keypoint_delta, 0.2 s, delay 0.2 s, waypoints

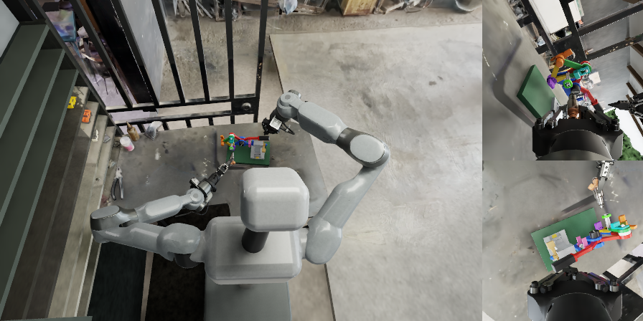R 116 1076 756, -22 95 21, -87 -28 39, 0. L -53 1157 652, 55 17 82, 37 -93 -6, 24. Camera 1283, 0 87 49, 100 0 0

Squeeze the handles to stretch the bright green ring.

R500507506505501497503503494 L499501500494520501511477499
